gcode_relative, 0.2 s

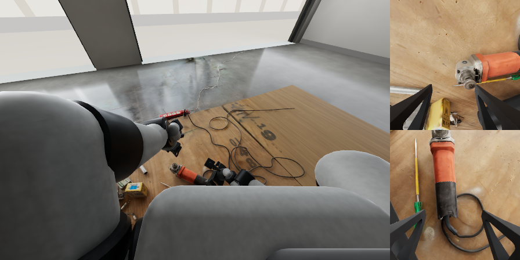R 366 -42 150, 31 49 -81, 86 -51 3, 89. L 510 193 154, -12 -2 -99, -54 -84 8, 67. Base. Camera 60 58 852, 69 -1 -73, 0 -100 2

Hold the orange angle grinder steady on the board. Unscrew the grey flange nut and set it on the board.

T1 G91 G1 X-1.9 Y7.7 Z-26.2 A-0.3 B1.2 C2.8 S89.3
T2 G91 G1 X8.4 Y-0.3 Z16.2 A0.6 B-6.0 C-3.0 S68.5
